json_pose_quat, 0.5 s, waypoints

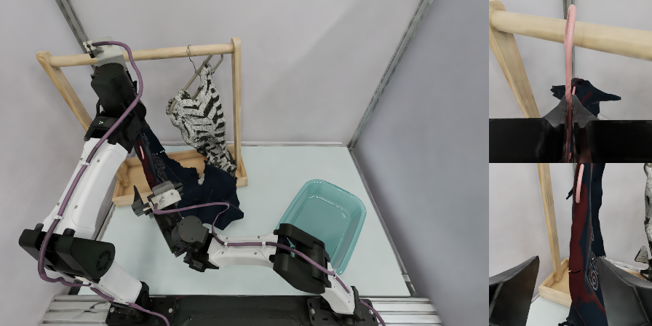R 246 253 345, 74 52 42, 60 -80 -7, 69. L 459 362 520, 80 59 11, 60 -80 -1, 4. Camera -111 -7 825, 67 0 -74, 1 -100 0
{"right": {"position": [0.246, 0.253, 0.345], "rotation": [0.285, -0.521, -0.141, -0.792], "gripper": 0.069}, "left": {"position": [0.459, 0.362, 0.520], "rotation": [0.237, -0.636, -0.206, -0.705], "gripper": 0.004}}

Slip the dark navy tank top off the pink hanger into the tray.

{"right": {"position": [0.313, 0.279, 0.343], "rotation": [0.291, -0.514, -0.146, -0.794], "gripper": 0.070}, "left": {"position": [0.460, 0.362, 0.520], "rotation": [0.236, -0.635, -0.206, -0.706], "gripper": 0.000}}
